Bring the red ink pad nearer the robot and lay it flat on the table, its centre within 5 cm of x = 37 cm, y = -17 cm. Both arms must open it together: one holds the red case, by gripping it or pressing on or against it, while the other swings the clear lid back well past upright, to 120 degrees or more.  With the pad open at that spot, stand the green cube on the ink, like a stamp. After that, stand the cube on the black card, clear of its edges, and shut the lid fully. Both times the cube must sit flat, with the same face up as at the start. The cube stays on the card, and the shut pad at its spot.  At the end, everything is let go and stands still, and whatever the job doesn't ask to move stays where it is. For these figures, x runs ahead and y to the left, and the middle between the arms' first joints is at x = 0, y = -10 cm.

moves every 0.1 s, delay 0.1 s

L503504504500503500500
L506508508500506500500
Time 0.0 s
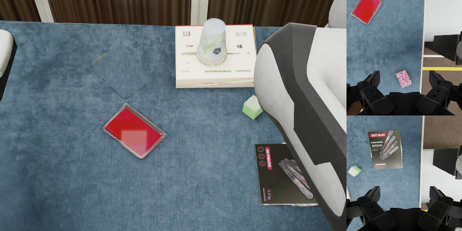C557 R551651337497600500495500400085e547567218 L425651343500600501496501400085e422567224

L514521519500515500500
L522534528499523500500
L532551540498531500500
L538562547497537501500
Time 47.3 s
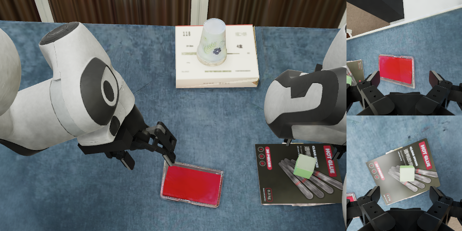C557 R568698358500600499594500465085e553560270 L489700350540589478411543512085e428563287

done
